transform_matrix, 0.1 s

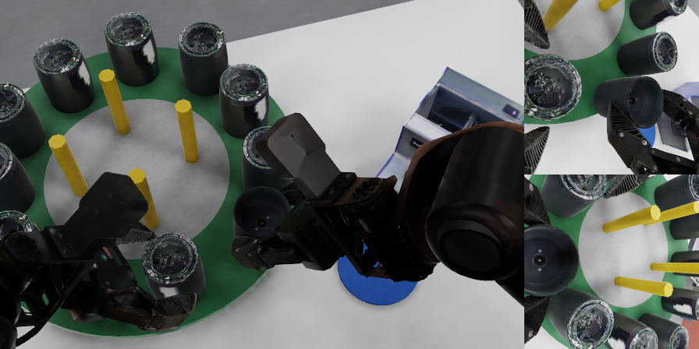R 475 -43 105, 49 41 -77, 64 -77 -1, 69. L 440 61 86, 27 -58 -77, -91 -42 0, 88. Camera 122 13 838, 49 -9 -87, -17 -98 0
right matrix: 0.593 0.637 0.492 0.475 0.485 -0.771 0.413 -0.043 0.643 -0.006 -0.766 0.105; gripper: 0.069
left matrix: 0.321 -0.907 0.271 0.440 -0.695 -0.420 -0.583 0.061 0.643 -0.001 -0.765 0.086; gripper: 0.088

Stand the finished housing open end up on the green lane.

right matrix: 0.592 0.631 0.501 0.483 0.483 -0.776 0.406 -0.025 0.645 0.002 -0.764 0.097; gripper: 0.046
left matrix: 0.321 -0.907 0.271 0.439 -0.695 -0.420 -0.583 0.061 0.643 -0.001 -0.766 0.086; gripper: 0.087
